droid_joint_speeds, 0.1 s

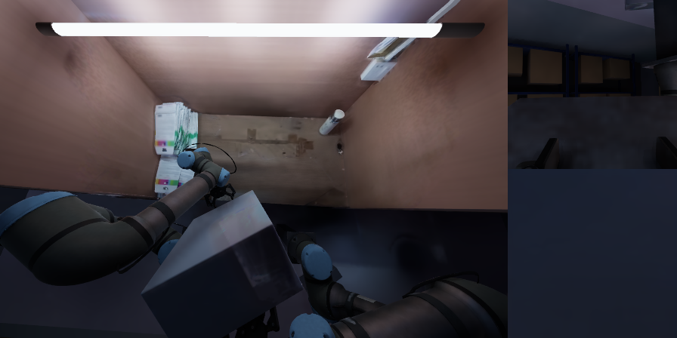R joints 192 -123 114 -90 -126 71, -34 -20 385, 57 24 -78, 45 -89 6, 87. L joints 62 -76 121 -66 -143 -18, 201 107 149, -85 -46 -24, 47 -88 0, 88. Camera 214 -48 895, 25 3 -97, 4 -100 -2

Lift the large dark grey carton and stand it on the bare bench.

[-0.34, -0.20, 0.10, -0.26, 0.07, -0.68, 0.00, 0.26, -0.06, -0.03, 0.05, 0.02, -0.02, 0.00]
